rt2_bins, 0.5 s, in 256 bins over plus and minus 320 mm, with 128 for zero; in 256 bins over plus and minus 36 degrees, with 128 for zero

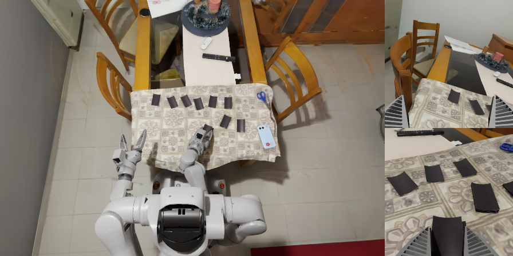R 432 -107 48, 69 -32 -65, -40 -92 4, 45. L 355 272 234, 94 1 -34, 12 -94 32, 119. Camera 23 -36 1333, 31 1 -95, 0 -100 -1

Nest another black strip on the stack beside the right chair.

0 127 127 126 128 128 128 134 128 128 128 128 128 128 3
